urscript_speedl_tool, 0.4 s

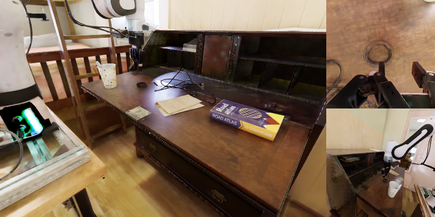R -131 192 819, -3 100 -2, -52 1 85, 41. Camera 268, 0 46 89, 100 1 0

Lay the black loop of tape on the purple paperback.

speedl(in_tool([-0.013, -0.007, 0.026, 0.00, -0.04, 0.03]), a=5)
rq_move(128)
